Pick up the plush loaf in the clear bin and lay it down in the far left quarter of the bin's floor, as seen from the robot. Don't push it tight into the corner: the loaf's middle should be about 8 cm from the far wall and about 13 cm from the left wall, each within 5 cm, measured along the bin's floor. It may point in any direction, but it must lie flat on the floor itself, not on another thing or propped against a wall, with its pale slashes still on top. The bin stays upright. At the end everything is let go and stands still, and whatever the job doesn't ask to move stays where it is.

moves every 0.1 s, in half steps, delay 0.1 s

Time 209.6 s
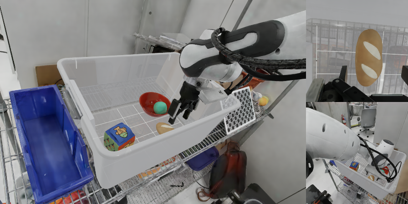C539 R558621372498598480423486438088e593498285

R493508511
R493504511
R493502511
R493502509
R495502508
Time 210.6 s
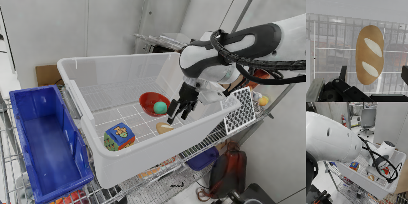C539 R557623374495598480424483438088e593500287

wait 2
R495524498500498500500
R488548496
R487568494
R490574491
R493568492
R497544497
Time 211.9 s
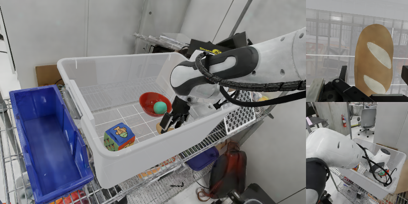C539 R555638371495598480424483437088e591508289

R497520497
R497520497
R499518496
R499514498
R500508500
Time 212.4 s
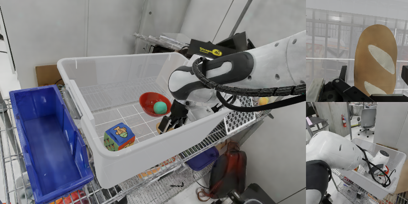C539 R555641370495598480424483437088e591509290

hold
hold
hold
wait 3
R500500500500498500460
R500500500500498500460
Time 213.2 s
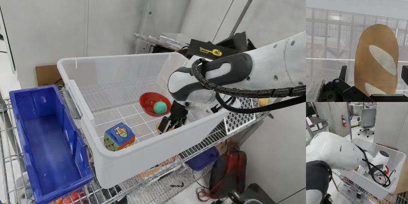C539 R555642370495598480424483437087e591510290

R500500500500498500460
R500500500500500500460
R500500500499500498460
R499500498499500498460
R499500498499500498460
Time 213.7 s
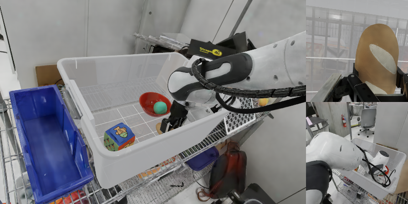C539 R555642371495598480425483436056e591510290

R501500497499500498460
R501500497499500498460
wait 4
R503484497
R502468495
R497442492499504498490
R493420488499506498490
R481402488499516498490
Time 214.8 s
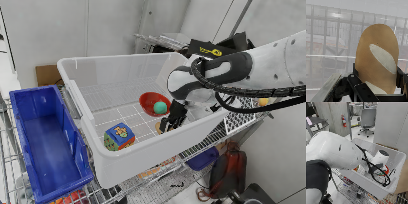C539 R553640371495598481425483436056e590509290

R473394484501522497490
R482418481499520498490
R494446477499512498490
R506470476497508499490
R513484478
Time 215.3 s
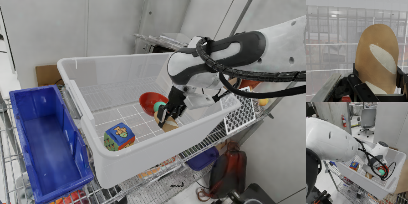C539 R548627372494598483420485442056e590503286

R516488479
R512486481
R508486482
R503486486
R501490491
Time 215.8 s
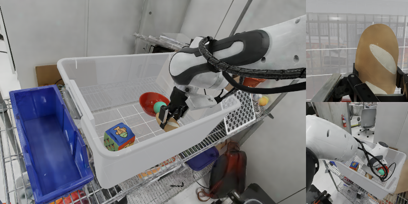C539 R549627370494598482418485444056e590501286

R500496496
hold
R499506503
R498506505
R498504507
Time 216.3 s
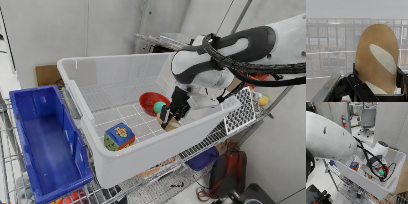C539 R550625368494598481418484445056e590499285

R498504507
R498504507
R498504507
R496504508
R498504505
R498504505
R498504505
R500504504
R499504503
R499504503
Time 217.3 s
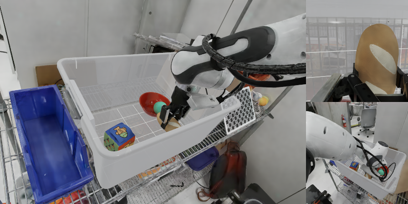C539 R550625369494598482418484445056e590499285

R499502503
R497500503
R497500503
hold
hold
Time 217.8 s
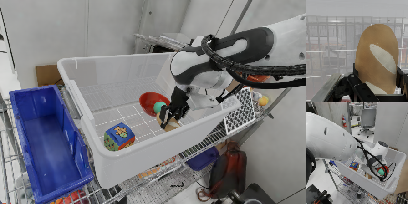C539 R549626369494598482418484445056e590499285

hold
hold
R480480503500512500490
R458462507503524501490
R434450512504538500490
R421444512504544499490
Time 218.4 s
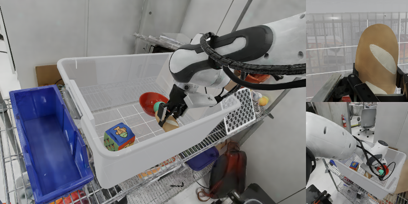C539 R546624371492598483415485450056e589500285

R438454506502536499490
R436460507502538499490
R436464511500542500490
R450474510500534500490
R441480513500538500490
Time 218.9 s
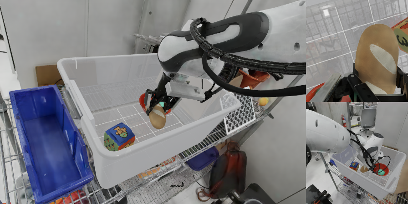C539 R532616373488599489405485472056e585500282

R432486517498542501490
R448494515498534501490
R439498518499538503490
R433502521499542503490
R424508524499550503490
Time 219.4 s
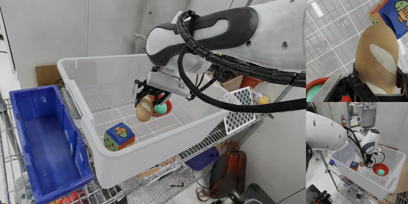C539 R520613376484598493402484494056e581503281

R415514525500552504490
R417526522500554504490
R419536524500554506490
R429554522498556507490
R437568519499556509490
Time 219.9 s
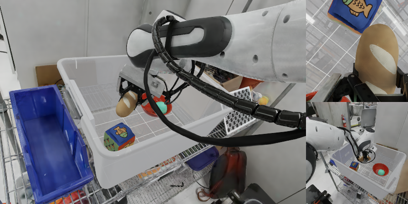C539 R504616377479598498405481526056e575512281

R456582514500546506490
R474586510500536506490
R486580507500528504490
R492566507500522504490
R497540510501514502490
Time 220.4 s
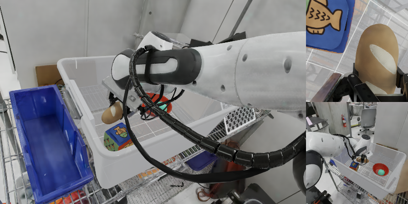C539 R497631377476597502415478548056e572523281

R497528510501510502490
R496522508501506502490
R498522507
R498524507
R500524506
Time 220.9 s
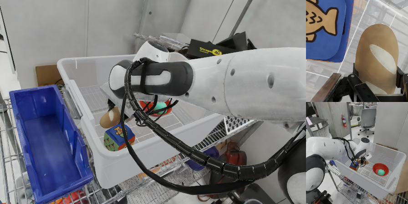C539 R496636377476597503417478551056e571528282

R500524506
R500522506
R500522506
R500516506
R500510506
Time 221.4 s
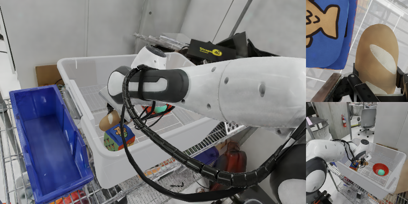C539 R496640377476597504417478551056e571532282

R501504508
R501500508
R502500506
R502500506
hold
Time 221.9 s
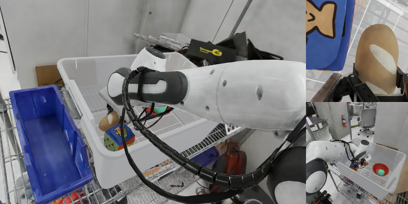C539 R496641378476597504418477552056e571533282

hold
R497500497
R497500497
hold
hold
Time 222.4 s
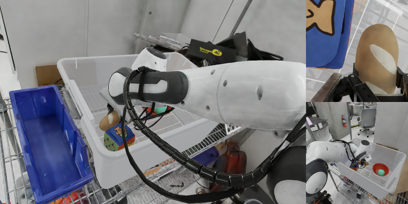C539 R496641378475597504418477552056e572533282

hold
hold
hold
R502500499500500500526
R502500499500500500526
R502500499500500500526
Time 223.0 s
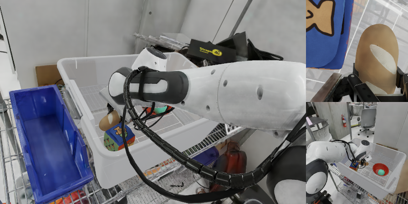C539 R496641378475597504418477552058e572533282

R501500497500500500520
R501500497500500500511
hold
hold
hold
